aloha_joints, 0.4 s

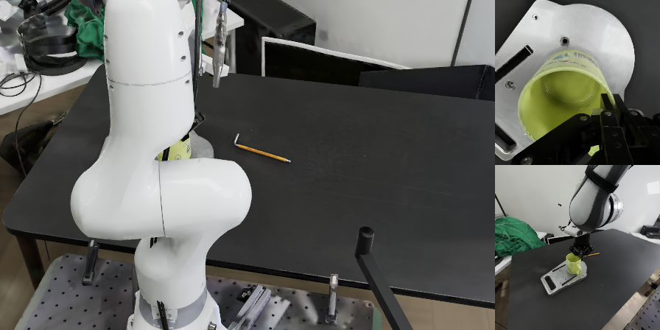R joints 18 14 -4 -138 3 153 -139, 481 117 109, -1 1 -100, -50 -86 0, 6. Camera -598 -236 1045, 72 13 -68, 18 -98 0
[0.309, 0.253, -0.068, -2.409, 0.059, 2.663, -2.426, 0.07]

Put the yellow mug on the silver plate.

[0.312, 0.251, -0.071, -2.406, 0.043, 2.661, -2.410, 0.00]
